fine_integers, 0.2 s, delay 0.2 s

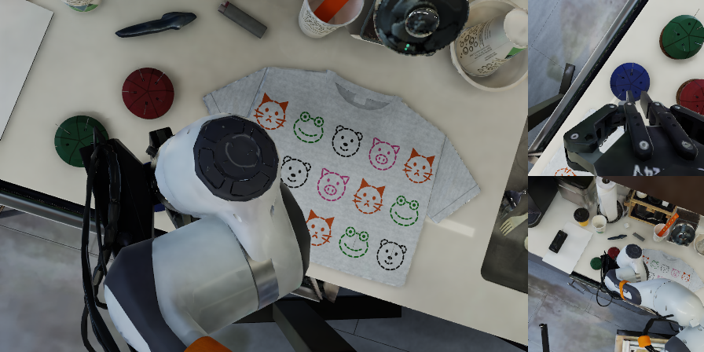R 435 328 267, -7 20 -98, 96 29 -1, 17. Camera 439 300 1010, 1 -15 -99, 1 -99 15
43467,32797,26698,-17695,-23716,-1811,1678

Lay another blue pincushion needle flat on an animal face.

42887,34626,25510,-17716,-23737,-1820,1695
